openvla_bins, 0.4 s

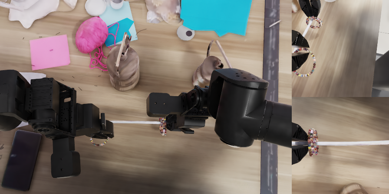R 70 69 915, -31 30 90, -5 -95 30, 7. L -96 86 824, 38 30 88, -92 19 34, 9. Camera 974, 0 -30 -96

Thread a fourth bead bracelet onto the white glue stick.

128 128 128 128 128 128 0 124 114 133 127 154 119 0
